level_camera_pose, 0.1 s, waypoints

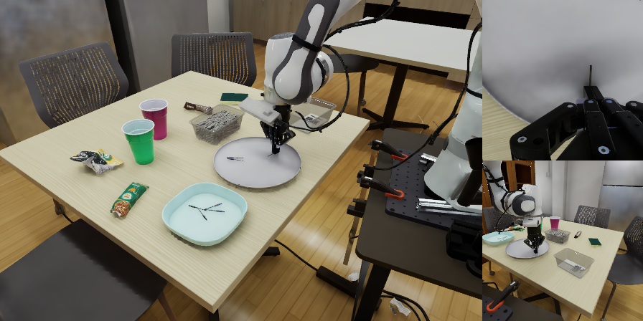R 105 564 861, 1 100 0, -65 1 76, 3. Camera 583, 0 58 82, 100 1 0
R526641465501600500435501576003

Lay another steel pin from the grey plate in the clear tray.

R526638465500600500435500576000
